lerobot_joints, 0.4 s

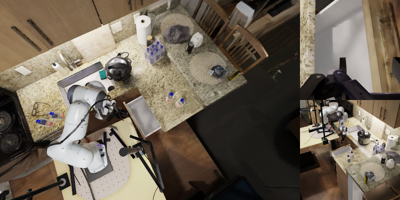R joints -43 63 7 -121 -89 120 67, 330 189 46, 58 -56 -59, -71 0 -70, 62. Camera 412 -154 1458, 13 27 -96, 90 -44 0
{"j1.pos": -43.3, "j2.pos": 63.2, "j3.pos": 7.1, "j4.pos": -120.9, "j5.pos": -88.9, "j6.pos": 120.4, "j7.pos": 66.8, "grip.pos": 71}

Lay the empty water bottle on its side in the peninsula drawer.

{"j1.pos": -47.7, "j2.pos": 64.4, "j3.pos": -1.2, "j4.pos": -103.9, "j5.pos": -78.9, "j6.pos": 125.9, "j7.pos": 89.4, "grip.pos": 71}
